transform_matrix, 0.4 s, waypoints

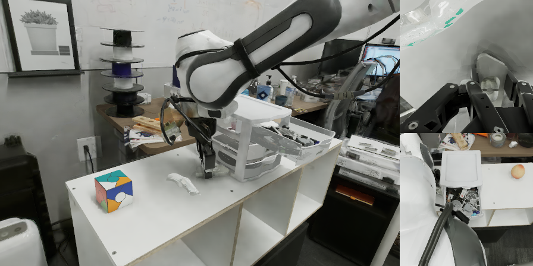R 697 140 13, -7 -15 -99, 89 -45 1, 35. Camera 267 532 366, 71 -59 -39, -61 -79 7
matrix: 0.444 0.893 -0.072 0.697 0.880 -0.449 -0.154 0.140 -0.170 0.005 -0.985 0.013; gripper: 0.035

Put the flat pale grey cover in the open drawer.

matrix: 0.443 0.893 -0.083 0.689 0.879 -0.451 -0.153 0.163 -0.174 -0.005 -0.985 0.080; gripper: 0.000
